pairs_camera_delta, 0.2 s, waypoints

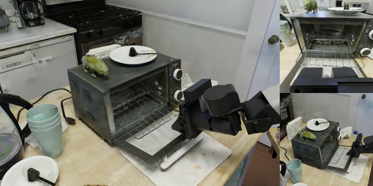R 107 106 691, -67 -4 74, 69 -38 61, 0. Camera 535, 0 -86 -51

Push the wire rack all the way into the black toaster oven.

position x=-1 y=+7 z=+16 rotation rx=-0.1 ry=+2.6 rz=+0.5
